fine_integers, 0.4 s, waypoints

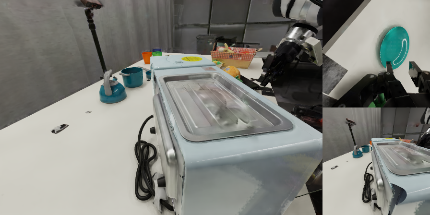R 312 -274 79, 42 49 -77, 49 59 64, 31. Camera 408 450 336, 40 -76 -51, -90 -44 -4
31221,-27352,7852,9294,25828,9336,3131

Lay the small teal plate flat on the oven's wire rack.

32118,-25696,1826,9302,26156,9119,2188
